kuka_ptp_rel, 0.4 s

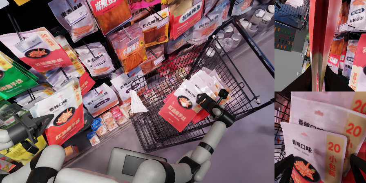R joints -9 25 20 -74 42 62 -19, 506 -380 849, 60 33 -73, -28 -77 -57, 84. L joints 37 58 118 -139 35 -84 -73, 208 201 1303, 73 -45 -52, 39 89 -22, 16. Camera 116 -202 1954, 32 17 -93, 19 -98 -11

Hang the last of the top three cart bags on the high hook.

R: PTP_REL {A1 -0.71, A2 -0.10, A3 -1.09, A4 2.76, A5 -1.10, A6 -2.22, A7 -1.44}
R: GRIP(84.7)
L: GRIP(10.3)
